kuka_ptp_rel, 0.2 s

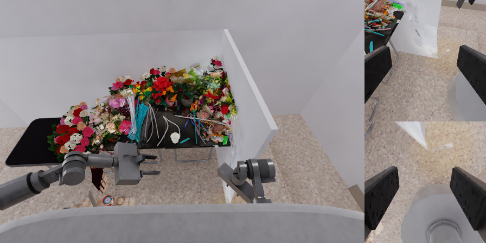R joints 101 -107 -92 -92 -26 96 49, 343 -228 136, 14 -15 -98, -76 -65 -1, 52. L joints -101 -58 150 -114 -40 40 19, 414 133 255, 21 -77 -61, -97 -26 0, 68. Torso joints 207. Base. Camera 63 3 971, 64 1 -77, -1 -100 -2

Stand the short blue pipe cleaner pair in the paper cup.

R: GRIP(50.2)
L: GRIP(68.2)
SET_base({forward 8.1, left 6.2, turn_left -0.22})
